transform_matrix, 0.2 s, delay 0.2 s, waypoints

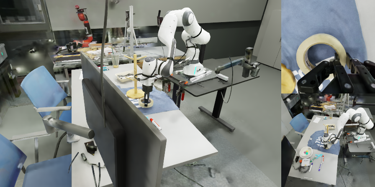R 607 214 45, 5 -1 -100, 55 84 2, 21. Camera 1166 1170 749, -41 -77 -49, -88 47 0
matrix: -0.835 0.548 0.050 0.607 0.548 0.836 -0.015 0.214 -0.050 0.015 -0.999 0.045; gripper: 0.021

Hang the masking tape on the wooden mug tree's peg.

matrix: -0.801 0.563 0.204 0.554 0.543 0.826 -0.151 0.202 -0.253 -0.011 -0.967 0.151; gripper: 0.000
